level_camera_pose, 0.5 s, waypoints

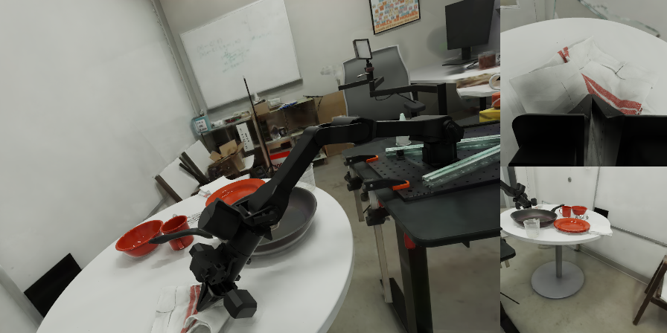R -227 384 383, -76 59 -27, -53 -31 79, 0. Camera 414, -10 31 95, 95 30 0
R443596346424559473447469579000

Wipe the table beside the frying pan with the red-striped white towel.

R447596346423558473448467579000
